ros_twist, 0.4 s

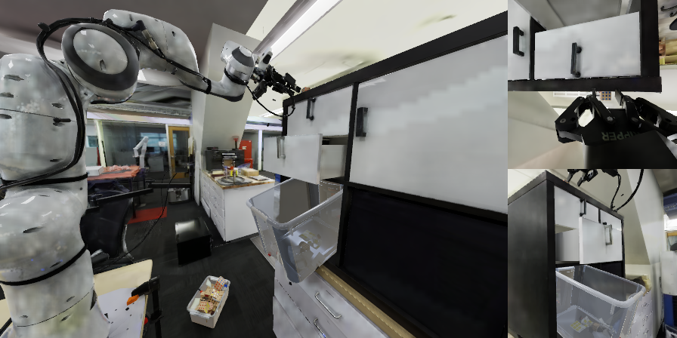R 766 99 772, 91 -22 -35, 24 97 2, 50. Camera 228 -465 523, 49 86 -15, 87 -49 1

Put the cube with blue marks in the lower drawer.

twist: {linear: {x: 0.000, y: 0.000, z: -0.001}, angular: {x: -0.01, y: 0.00, z: -0.01}}
gripper: {position: 0.050}
